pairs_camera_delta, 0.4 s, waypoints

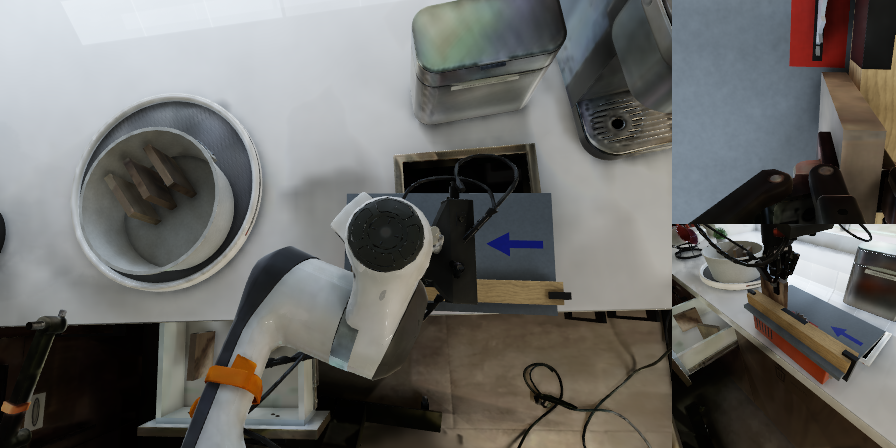R 105 74 708, 18 19 97, -3 98 -19, 17. Camera 881, -16 -18 -97

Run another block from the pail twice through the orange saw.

position x=-8 y=+0 z=-1 rotation rx=-0.2 ry=+1.3 rz=+0.0 grip=-17
